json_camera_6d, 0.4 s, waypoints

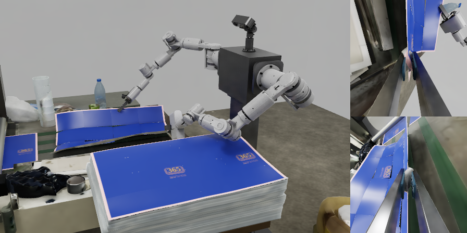R -367 -42 2406, -62 74 -25, -22 14 97, 9. L -33 79 2106, -31 20 93, -11 -98 17, 9. Camera 924, 0 -94 -34
{"right": {"position": [-0.367, -0.042, 2.406], "rotation": [-0.751, -0.657, -0.072, -0.218, 0.143, 0.965], "gripper": 0.009}, "left": {"position": [-0.033, 0.079, 2.106], "rotation": [-0.946, 0.049, -0.322, -0.110, -0.979, 0.173], "gripper": 0.009}}

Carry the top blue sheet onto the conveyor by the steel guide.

{"right": {"position": [-0.363, -0.032, 2.425], "rotation": [-0.745, -0.662, -0.084, -0.213, 0.116, 0.970], "gripper": 0.000}, "left": {"position": [-0.031, 0.088, 2.122], "rotation": [-0.941, 0.051, -0.335, -0.114, -0.978, 0.172], "gripper": 0.000}}
